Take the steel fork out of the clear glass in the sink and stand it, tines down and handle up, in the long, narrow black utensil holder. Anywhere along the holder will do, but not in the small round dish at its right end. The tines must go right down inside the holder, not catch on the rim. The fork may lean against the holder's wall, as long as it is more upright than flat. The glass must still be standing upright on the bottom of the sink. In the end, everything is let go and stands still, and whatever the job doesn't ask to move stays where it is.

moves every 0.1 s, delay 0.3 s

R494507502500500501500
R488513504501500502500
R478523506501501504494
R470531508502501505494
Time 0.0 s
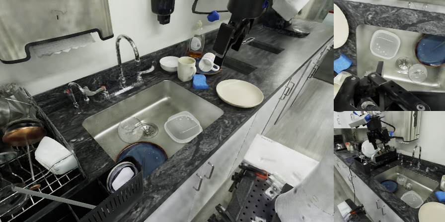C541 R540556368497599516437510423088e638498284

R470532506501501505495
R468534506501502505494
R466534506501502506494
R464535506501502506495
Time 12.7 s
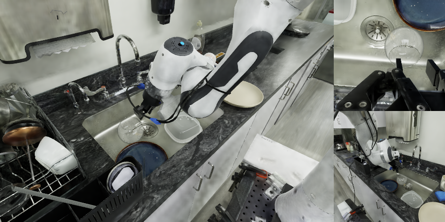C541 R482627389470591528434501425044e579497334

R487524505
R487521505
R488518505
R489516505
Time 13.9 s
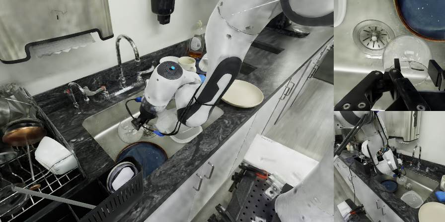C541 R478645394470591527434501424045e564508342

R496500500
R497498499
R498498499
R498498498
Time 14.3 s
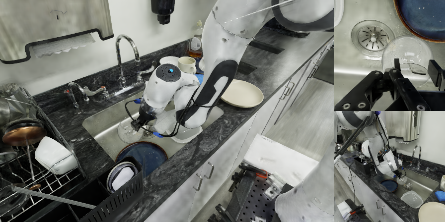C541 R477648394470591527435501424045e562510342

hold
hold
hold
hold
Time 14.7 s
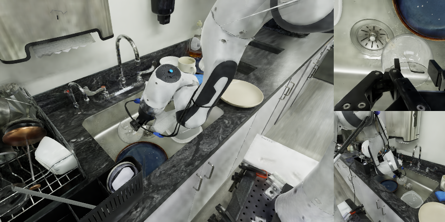C541 R476647394469591528433500425045e562510342

hold
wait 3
R501500500500500500460
R501500500500500500460
R501500500500500500460
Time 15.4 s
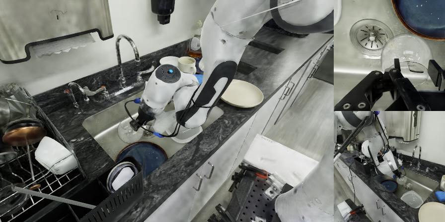C541 R476647394469591528433500426045e561510341

R501500500500500500467
R501500500500500500477
R501500500500500500482
R501500500500500500482
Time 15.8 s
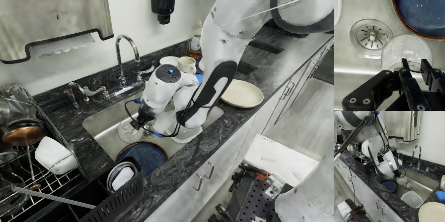C541 R476647394469591528433500426021e561510341

R501500500500500500482
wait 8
R503491497
R505483495
R509467491
R514453488
R520443488
R526438488
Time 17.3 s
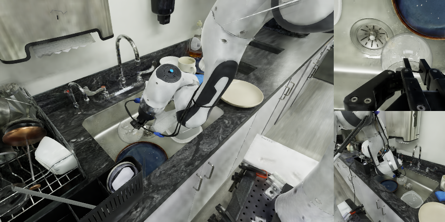C541 R476646394468591528433500425018e563508341

R528437486500500496490
R529438484500500496490
R526436479499502495490
R523433475497503494490
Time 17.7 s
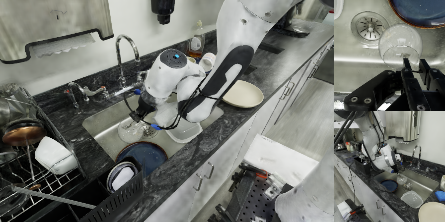C541 R477631391466590528433497426018e573501337

R518430468496504494490
R515428463495504494490
R509432463491508494490
R502436463488511493490
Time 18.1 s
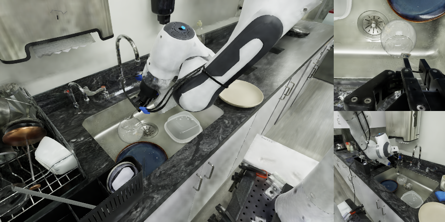C541 R480613386468591527430496429018e585492326

R493436462485513493490
R486436460483515493490
R482435457482516494490
R480435455481516494490
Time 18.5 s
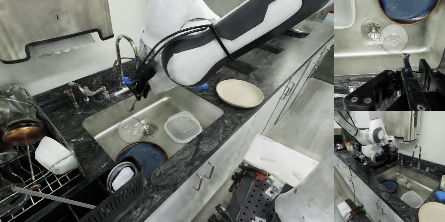C541 R482593377475594523422495437018e595488312

R479437453480517494490
R479439451480517493490
R478447449479517493490
R476454447478517493490
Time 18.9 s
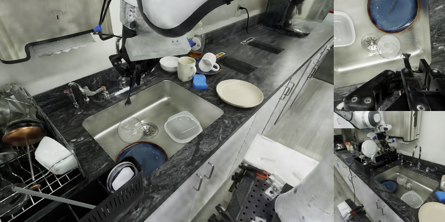C541 R478573366483598513412491453018e597488309

R477466446479515494490
R478474446480514494490
R482480449482511495490
R485486446482511495490
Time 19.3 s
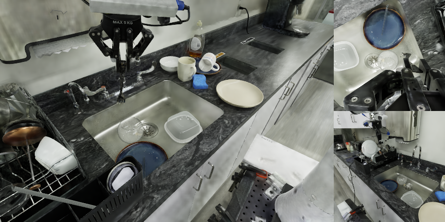C541 R474557354489599500404490473018e595488310

R487490444482511495490
R489492444483510495490
R491496443484510495490
R492498441484510495490
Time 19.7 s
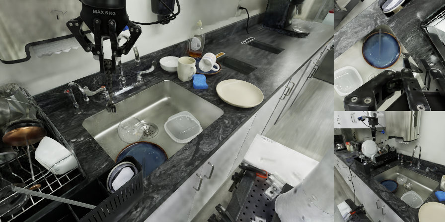C541 R470552342492599488401490490018e591489313

R493499442484510495490
R496499456487506496490
R498500460488505497490
R499501463488505497490
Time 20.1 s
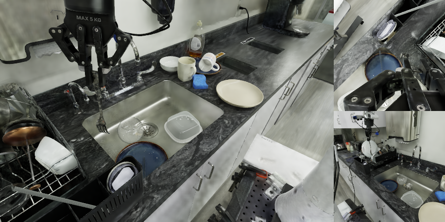C541 R467552328492597478400493504018e589490313

R500501463488505497490
R500501465490504497490
R499501469491503498490
R499500474492501499490
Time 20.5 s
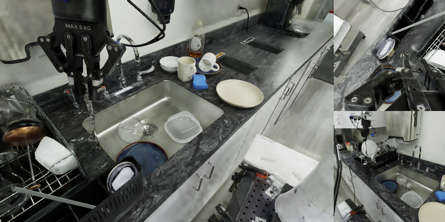C541 R466552319493595471401496512018e588490313

R499499476492501500490
R498499477493501500490
R498499477493502500490
R498499476493502500490
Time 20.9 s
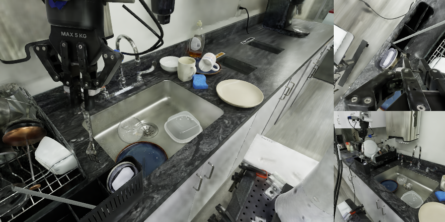C541 R466553314494594467401499517018e588490312

R497499476493502501490
R498498480494501501490
R498498483495500501490
R499497485495499501490
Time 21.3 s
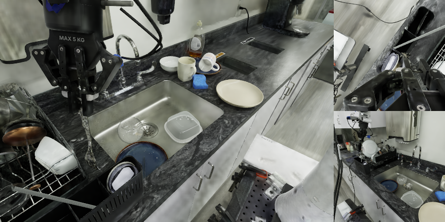C541 R466554311494593464402501519018e588490312

R499496485495499501490
R499496485495499501490
R499496486495499501490
R499497489497499501490
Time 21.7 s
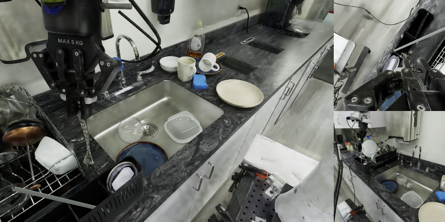C541 R466554310494593463402502521018e588490312

R500498494
R500499498
hold
R501500502
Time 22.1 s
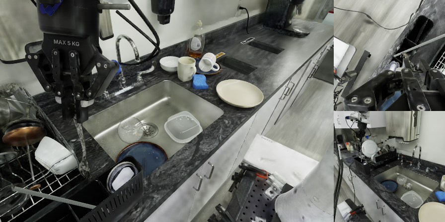C541 R465553307493592460402502520018e588490312

R501500502
hold
hold
hold
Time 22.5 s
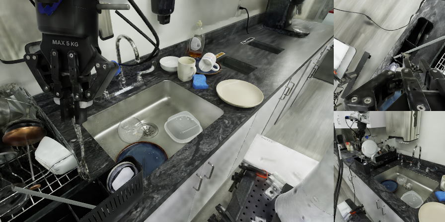C541 R465553306493591460402502520018e588490312

R499508500
R497517500
R497528500
R497535500
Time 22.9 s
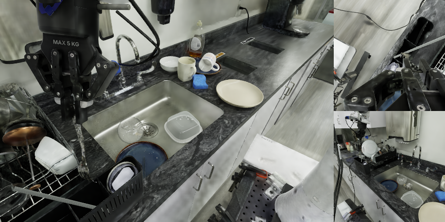C541 R465553306493591460402501520018e588490312

R497539500
R497541500
R497541500
R496539499
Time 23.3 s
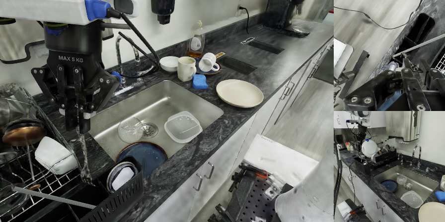C541 R465561307493592461402501520018e588490312

R496528498
R496524497
R495521497
R495520496
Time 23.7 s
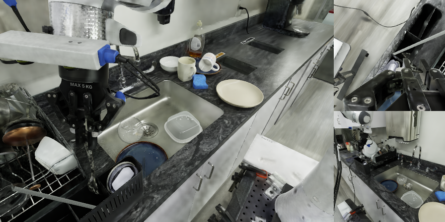C541 R466572308493592461402501520018e587490312

R495519496
R495513495
R495511495
R495510495
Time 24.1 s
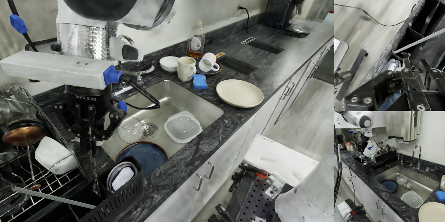C541 R466579308493592461402501521018e586490313

R494511495
R494512495
R494512495
R494510495
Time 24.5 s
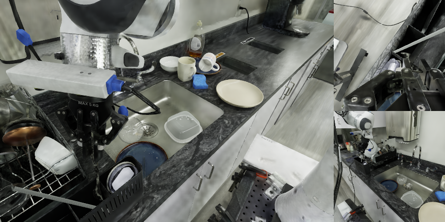C541 R466582308493592461402501521018e586490314

R495507495
R495505494
R495503494
R495503494
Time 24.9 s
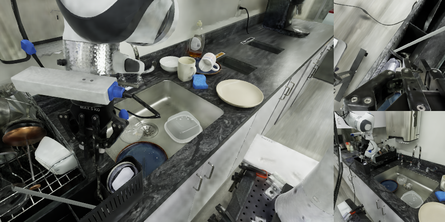C541 R466584309493592461402501521018e585491314

R495503494
R495503494
R495502495
R495501498
R496499500
R496498502
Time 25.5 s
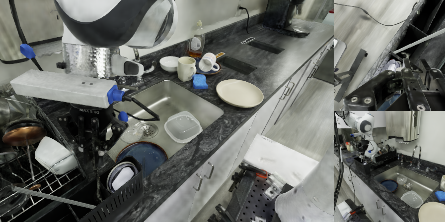C541 R465585307493592461402501520018e584491314

R497497502
R499498501
hold
hold
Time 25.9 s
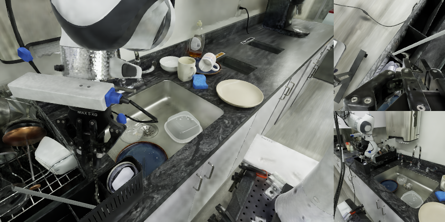C541 R465586307493591460402501520018e584491315

R502500500
R502500500
R502500500
R502500500
R502500500
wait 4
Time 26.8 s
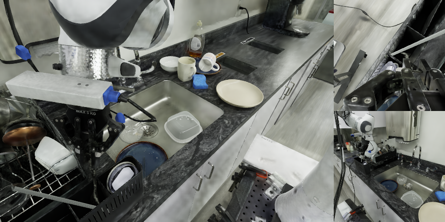C541 R464585307493591460402501520018e583491315

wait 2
R500500501500500500526
R500500501500500500526
R500500501500500500526
R500500500500499500518
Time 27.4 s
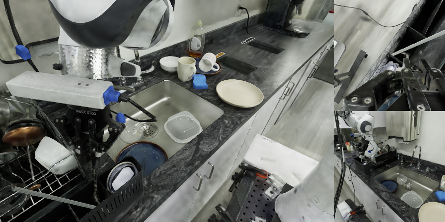C541 R464585307493591460402501520018e583491315

R501500500500499500509
hold
hold
hold
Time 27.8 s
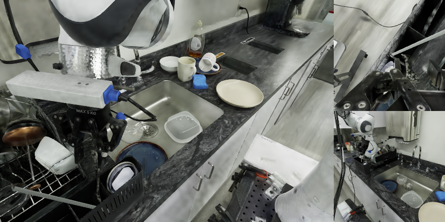C541 R464585307493591460402501520044e583491315

hold
hold
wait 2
R500493503500500500507
R501486505500500500507
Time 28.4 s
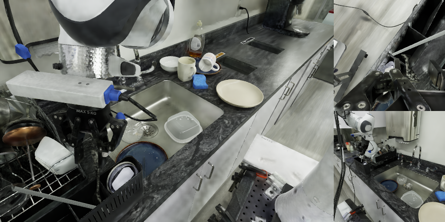C541 R464585307493591459402501519044e583491315

R501471509500501500521
R502459513501501500515
R503451515501501500528
R504448516501501500519
R505456513501502500521
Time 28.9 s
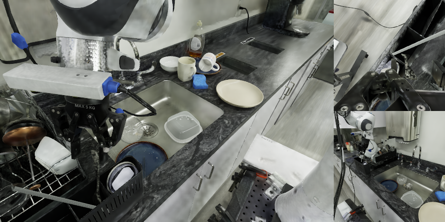C541 R464583308494591459402502518053e583491315

R504466510501502500516
R503481506501502500507
R503491502
R503497501
